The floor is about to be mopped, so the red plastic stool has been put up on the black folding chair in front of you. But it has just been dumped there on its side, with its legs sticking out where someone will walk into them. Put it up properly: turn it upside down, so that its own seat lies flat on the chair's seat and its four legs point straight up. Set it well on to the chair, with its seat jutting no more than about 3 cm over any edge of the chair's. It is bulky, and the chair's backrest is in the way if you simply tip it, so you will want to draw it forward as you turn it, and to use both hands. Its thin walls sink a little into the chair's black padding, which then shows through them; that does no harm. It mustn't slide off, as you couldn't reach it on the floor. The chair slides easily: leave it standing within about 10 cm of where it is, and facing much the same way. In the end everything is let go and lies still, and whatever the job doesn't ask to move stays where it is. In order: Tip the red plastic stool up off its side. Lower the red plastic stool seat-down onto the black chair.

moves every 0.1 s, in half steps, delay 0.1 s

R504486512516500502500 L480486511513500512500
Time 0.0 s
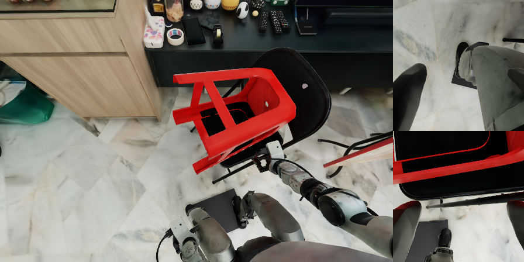C569 R572688294487584553596496529075e582608246 L490700225480593532582498556076e507612204

R509472525534502507500 L460474523525500523500
R512452535546502510500 L449456529535500531500
R511440537550502510500 L445446534538502535500
R507440525534500507500 L462440530527516524500
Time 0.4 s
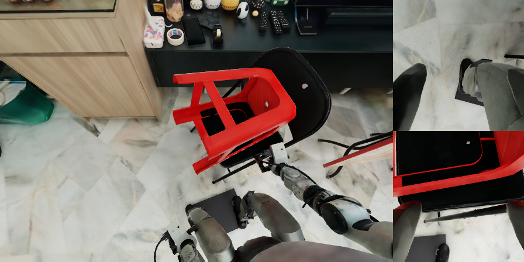C569 R574683297485571569596494527075e585610240 L483695228467582546582501557076e509612198

R494442519516498509500 L479438524514528512500
R488444514501496507500 L491428533508542506492
R482444512497498507500 L494424547508548501492
R478446502494498508500 L497426540506548502492
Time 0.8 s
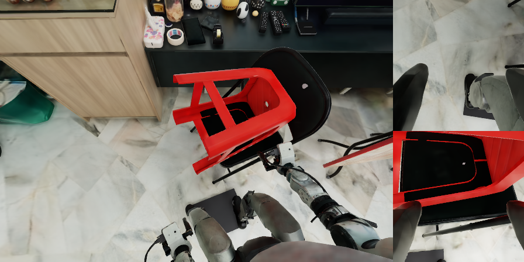C569 R573673298481567572596496528075e589612229 L479682231475577558593503537068e512610185

R477448499494498510500 L500430532504546502500
R474448496494496510500 L502430531504546502495
R471450492492496510500 L502432531502546501500
R467450491492496510500 L505432530502546501500
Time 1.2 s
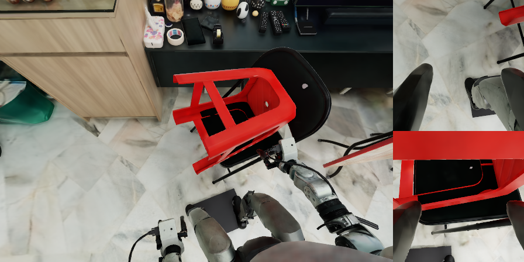C569 R570666297477569569595501530075e590612225 L479672235489576564599503513063e509607179

R464452492492496510500 L505434530502546501500
R462452493489496511500 L504434528502546501500
R462454493489496511500 L504434528502544501500
R458452498489496511500 L504432532504544500495
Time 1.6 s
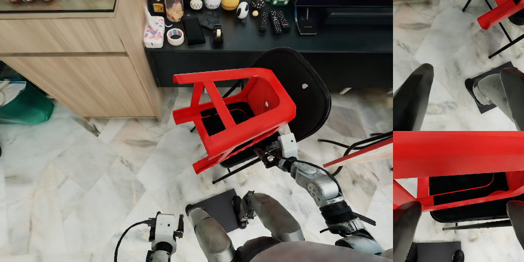C569 R563658296471571564594509533075e588612225 L479662240507577564599504485063e501604178

R454452501491496511500 L503432534504544500495
R453452504490498509500 L503432536504544500500
R452454506490498509500 L503432534504544500500
R452454511490496509500 L504434532504544500500
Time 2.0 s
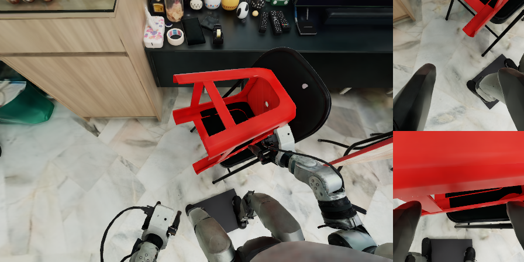C569 R554650298465573559592516535075e585612229 L480651246524576561591504459059e492600180

R453456513490496509500 L504432532504544500500
R453456520491498507500 L503432534504544500500
R452458522491498507500 L500434530503544499500
R456460523491498505500 L499436528503544499500
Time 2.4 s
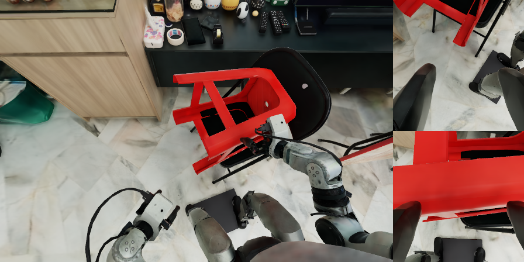C569 R545641302461573555591521536075e578610237 L481640252540575553576505435059e485596187

R456462523491498505500 L499436528504544500500
R457460526492498503500 L498434525504544500500
R461460527494498504500 L496434524504544500500
R469466524 L496444520503536499500
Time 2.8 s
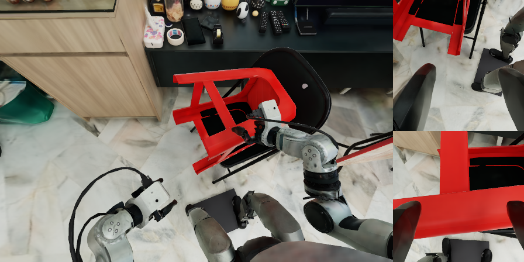C569 R538633308459574553590524536075e572606246 L481630257553574540555506417059e479592195

R475472520 L496452516502530501500e474460537
R485484511 L495468507502518501500e480468518
R493492506 L497480503503508499500
R497496501 L500488504
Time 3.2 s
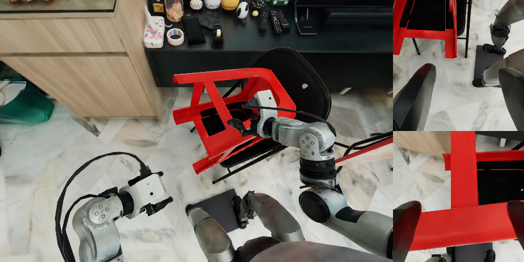C569 R535631310458575551590525536075e569603250 L481626258558575532543504410059e475588201

R495494502 L496484509507500499500
R495492502 L496484509506500500500
R497492503 L496482509506500500500
R497492503 L497484507
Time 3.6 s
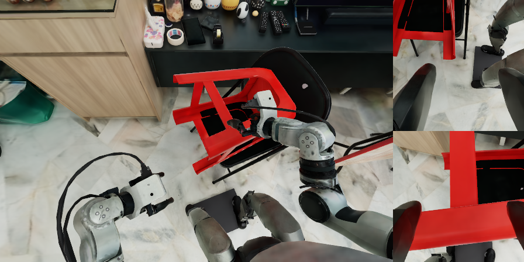C569 R535631310459575551590525536075e569603250 L481626259558574532543505410059e475588201

R495494502 L496488505
R497496501 L497494503
L497496501
hold
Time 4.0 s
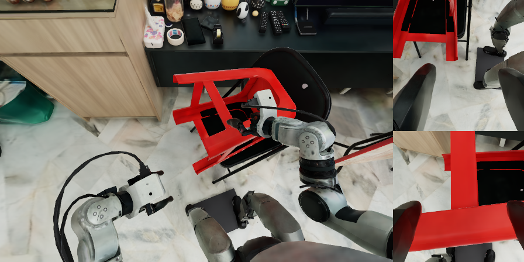C569 R535630310458575551590525536075e568603250 L481624259558574534543507410059e475588201

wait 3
R488524513503500499500
R478548528505500498500
R473560534507500499500
R481564535506502496500
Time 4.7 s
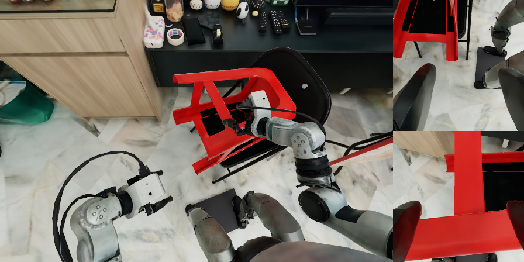C569 R531636313457574552589526537075e568602251 L481624259558574534543507410059e475587201

R485560531506502496500
R489554526506502496500
R494546521
R499534517
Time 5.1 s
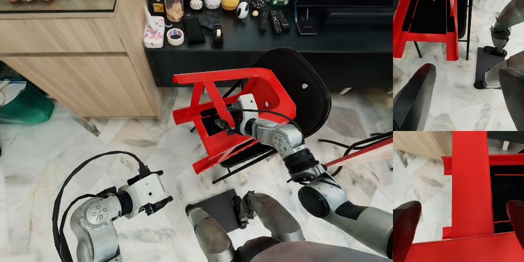C569 R527645317458573554590524537075e567600253 L481624259558574534543507410059e475587201

R503528514
R504524512
R502520512
R503520510
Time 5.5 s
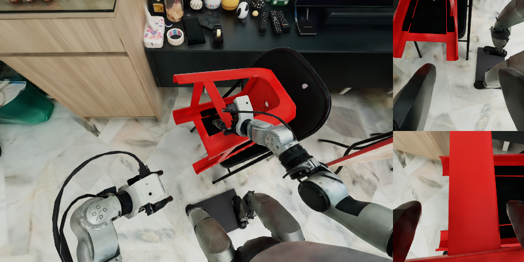C569 R526649318458573554590523538075e566597256 L481624259558574534543507410059e475587201

R505520509
R505518509
R505518509
R505514504501500498460
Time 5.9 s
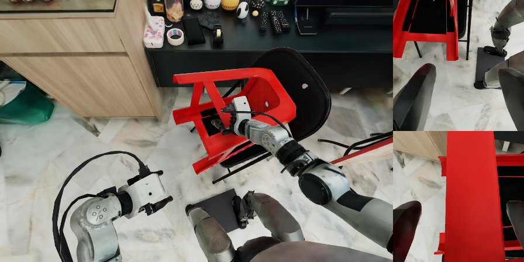C569 R525651320458572555590523538075e565594259 L481624259558574534543507410059e475587201

R507512499501500498460
R506508500501500498460
R501504498500498500460
R501504498498498499460
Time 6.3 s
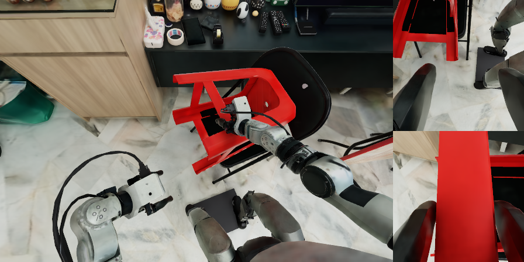C569 R526652320460572556590522537047e565590262 L481624259558574534543507410059e475587201

R501504498498498499460
R501504498
hold
R501504498
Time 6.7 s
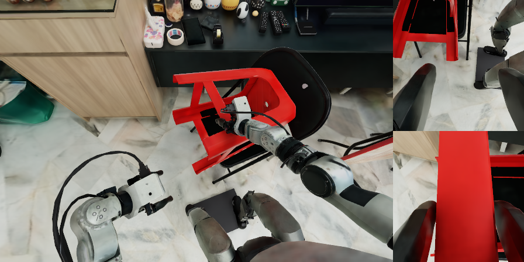C569 R526652320460573556590522537047e565590262 L481624259558574534543507410059e475587201

R501504498
hold
hold
hold
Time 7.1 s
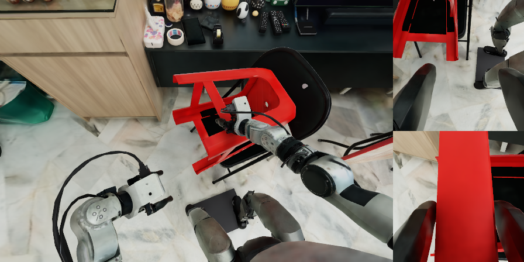C569 R526652320459572556590522537047e566592260 L481624259558574534543507410059e475587201

hold
R496490509506502507490
R492476520512502513490
R501446518509502521490
R512418513503502525490
R524386510499504530490
R526374504495502533490
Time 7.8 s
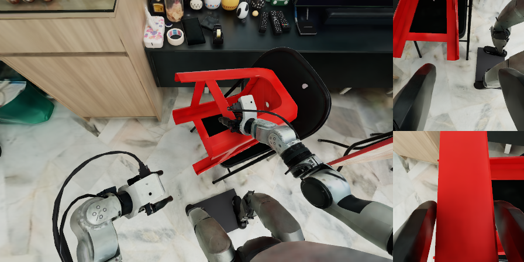C569 R530646320453570554588532535047e570599256 L481624259558574534543507410059e475587201

R533374505498502536490
R537374509501502539490
R534384512500502541490
R531392513501502544490
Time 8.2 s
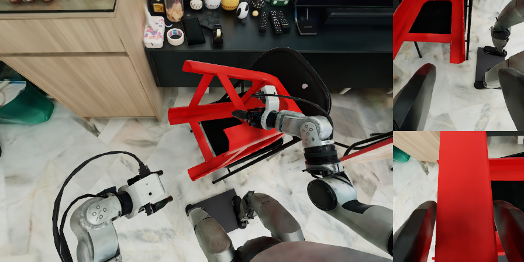C569 R539632318442566548582550530047e575602255 L481624259558574534543507410059e475587201

R523406512501502546490
R516412513502502548490
R505422515504502549490
R495428513506502550490
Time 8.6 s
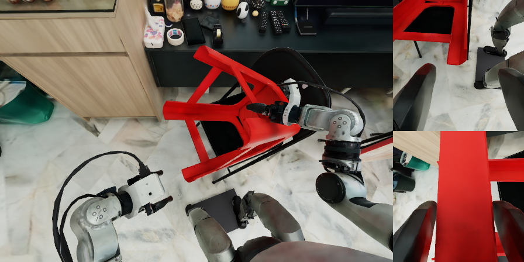C569 R546625318433557547571567521047e579601256 L481624259558574534543507410059e475587201

R487436512504502547490
R485442511504500547490
R485448511504500543490
R485452511504500538490
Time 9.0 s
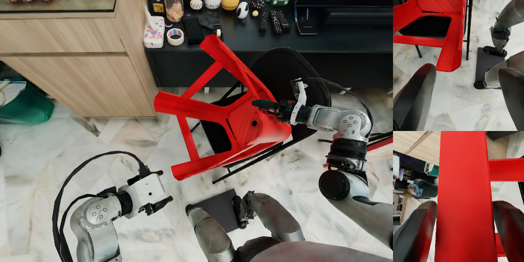C569 R546622318424545547558580516047e581601257 L481624259558574534543507410059e475587201

R485454511506500533490
R484456508508498529490
R482456508509496521490e510498502
R481456505509496519490e508498501
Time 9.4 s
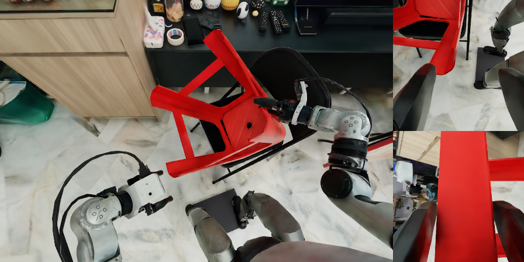C569 R547621319421539547550586512047e582601257 L481624259558574534543507410059e475587201

R481458505511496515490
R485458511512500513490
R485458511512498513490
R487460510513500512490
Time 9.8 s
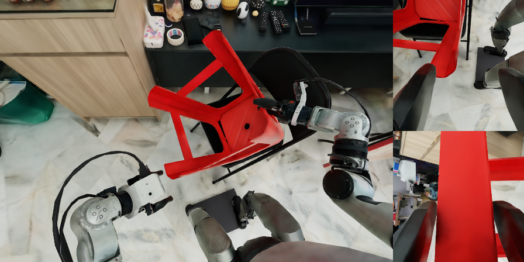C569 R545621318420538546549587513047e583601256 L481624259558574534543507410059e475587201

R491464511513500510490
R498468514512502507490
R503478514509502504490
R505490509
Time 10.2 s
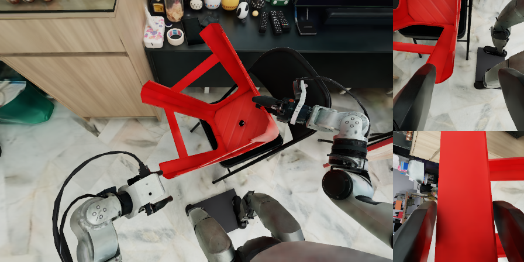C569 R544616319418532547544588517047e583601257 L481624259558574534543507410059e475587201

R503500503
hold
hold
hold
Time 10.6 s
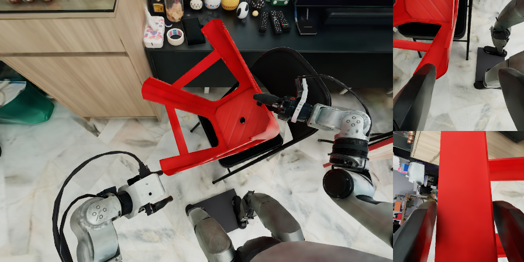C569 R544616319418532547545588517047e583601257 L481624259558574534543507410059e475587201

hold
hold
hold
hold
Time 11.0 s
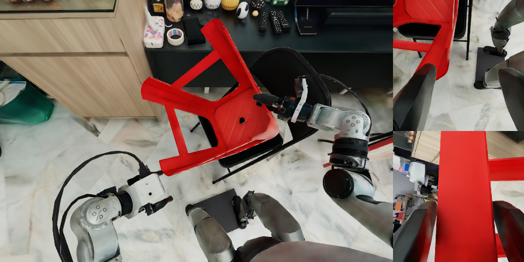C569 R544616319418532547544588518047e583600257 L481624259558574534543507410059e475588201

hold
R503502503497498503490 L498508504
R504504506493494508490 L498514506
R500508504492492510490 L500518506
R497512503493492508490 L501520507e496492509
R494512500495494507490 L501518509e495488511
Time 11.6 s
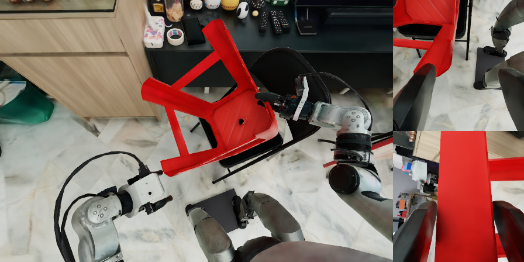C569 R545618321415531544541590516047e586598259 L480626260558574534544507410059e475588202

R496510500496496505490 L503514508
R499508502 L504514506
R501508503 L504510506
R499506502 L506510507
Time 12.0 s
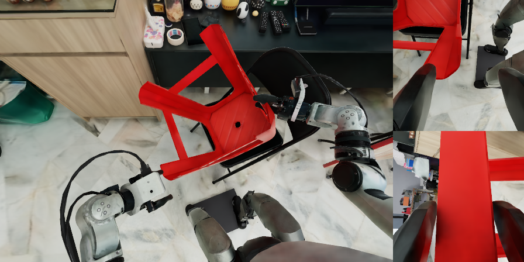C569 R545620320414531542540591515047e587597261 L480629260558574533544506410059e475587203

R499506502 L505508509
R500506500498498504490 L503508508502504501500e496490509
R500506500 L502508505e494488508
R498504499 L505506504
